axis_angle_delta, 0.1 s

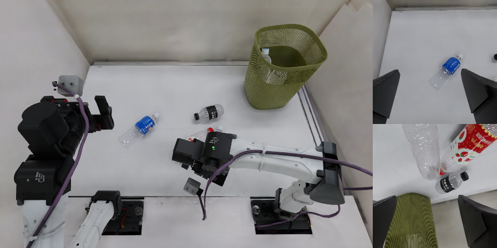R 164 -45 167, 30 -3 -95, 42 90 10, 89. L 228 306 357, 96 1 -28, 1 -100 0, 89. Camera -110 41 852, 50 0 -87, -1 -100 0

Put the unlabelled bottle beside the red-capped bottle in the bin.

right position: -0.6 -0.4 -2.3; rotation: -0.87 0.01 0.49 6.3; gripper: 8.9
left position: 0.0 0.0 0.0; gripper: 8.9
